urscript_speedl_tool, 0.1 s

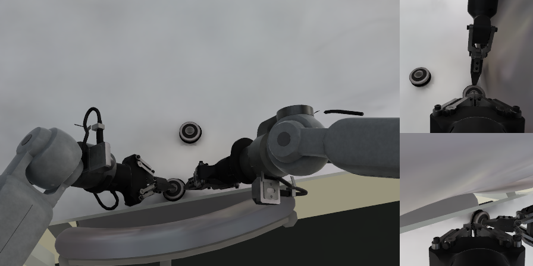R -23 1061 315, -57 82 2, -82 -56 -10, 6. L -54 1058 313, 66 74 8, 11 0 -99, 0. Camera 1083, 0 93 38, 100 0 0

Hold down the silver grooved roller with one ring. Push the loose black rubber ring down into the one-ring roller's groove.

speedl(in_tool([0.002, -0.026, -0.041, -0.08, 0.08, 0.05]), a=5) # right
rq_move(235) # right
speedl(in_tool([0.012, 0.002, -0.023, 0.00, 0.00, 0.00]), a=5) # left
rq_move(255) # left
